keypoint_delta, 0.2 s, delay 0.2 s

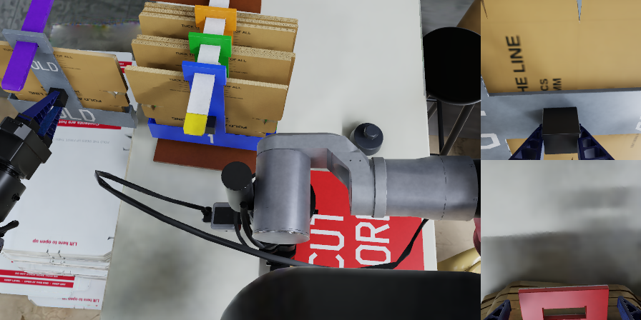R 69 817 171, 0 100 0, 10 1 99, 84. L -326 752 402, 38 4 92, 0 -100 5, 26. Camera 891, 0 93 36, 100 0 0

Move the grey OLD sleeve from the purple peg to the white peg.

R508467504489502501505500507 L498499487499518499499480501
